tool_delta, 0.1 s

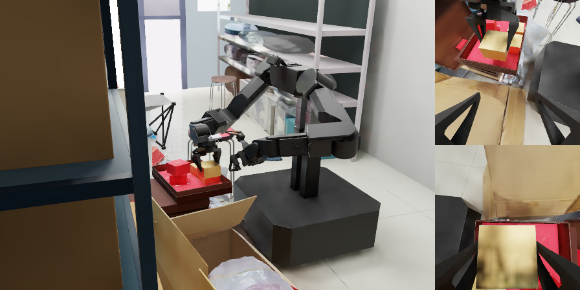R -36 713 1664, 24 83 -51, -90 0 -43, 80. L 94 664 1564, -45 72 53, 77 2 63, 99. Camera 829, 0 34 94, 100 0 0

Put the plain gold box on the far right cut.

R501498500500500499498 L500500500500500500501
